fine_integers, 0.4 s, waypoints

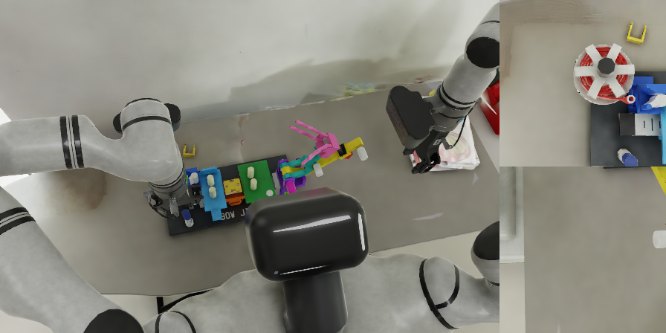R 281 -317 133, 0 -1 -100, 100 2 0, 37. L 275 148 133, 16 0 -99, 3 -100 1, 27. Camera -61 85 870, 47 -9 -88, -20 -98 0
28148,-31687,13322,21939,22456,-89,3655,27483,14840,13298,31270,441,2582,2654

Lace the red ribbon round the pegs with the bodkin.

28134,-31687,13321,21943,22443,-103,3528,28350,14591,6011,31321,357,2658,2620
